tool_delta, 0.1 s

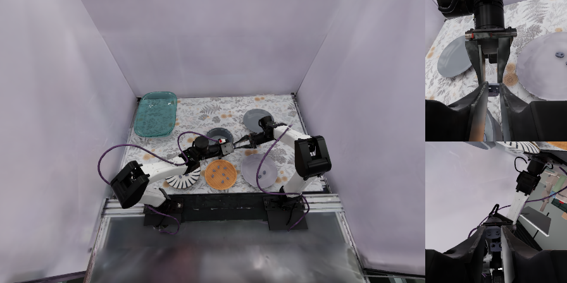R 107 785 442, -90 43 -10, 28 37 -89, 20. L 87 739 411, 94 14 31, 24 39 -89, 15. Camera 941, -2 86 51, 100 2 0

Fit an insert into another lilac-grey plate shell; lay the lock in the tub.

R487500497500495502480 L513496500501505503485
